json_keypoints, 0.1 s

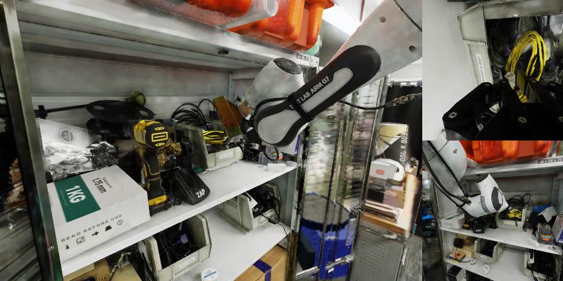R 788 52 451, 75 3 -66, 66 5 75, 21. Camera 167 442 603, 86 -46 -21, -47 -88 1
{"arm": {"points": [698.2, 48.0, 530.5, 774.3, 50.5, 435.5, 801.7, 52.8, 466.5]}}

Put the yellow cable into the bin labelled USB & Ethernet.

{"arm": {"points": [699.6, 58.2, 526.7, 775.5, 63.3, 430.6, 807.4, 65.5, 468.9]}}
